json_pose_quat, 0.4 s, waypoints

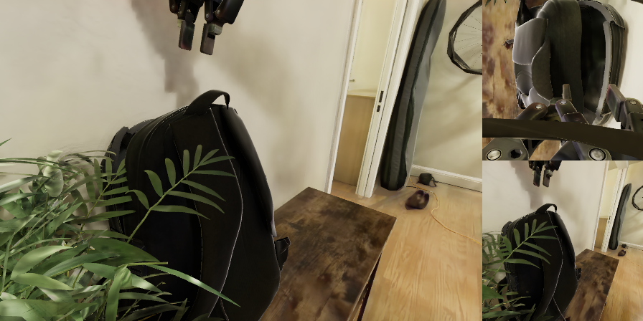R 709 194 533, 16 15 -98, 98 5 17, 42. Camera 410 455 502, 58 -73 -37, -78 -63 2
{"arm": {"position": [0.709, 0.194, 0.533], "rotation": [0.007, 0.681, 0.724, 0.108], "gripper": 0.042}}

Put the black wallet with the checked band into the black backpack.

{"arm": {"position": [0.711, 0.195, 0.536], "rotation": [0.011, 0.679, 0.725, 0.111], "gripper": 0.043}}
